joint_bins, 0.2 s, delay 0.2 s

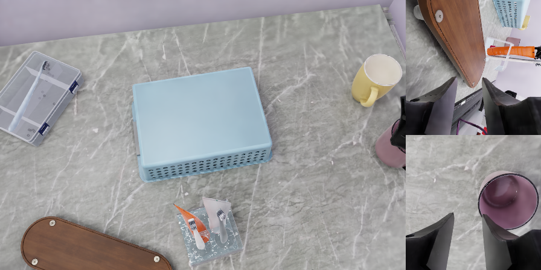R joints -21 89 70 -47 -17 -27, 331 -393 141, 49 14 -86, 19 -98 -5, 36. L joints 65 87 27 -62 59 37, 152 307 73, 68 -60 -43, 29 -32 90, 33. Camera 134 15 743, 38 -6 -92, -14 -99 0

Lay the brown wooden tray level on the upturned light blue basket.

128 128 128 128 128 128 105 126 131 125 139 129 123 97
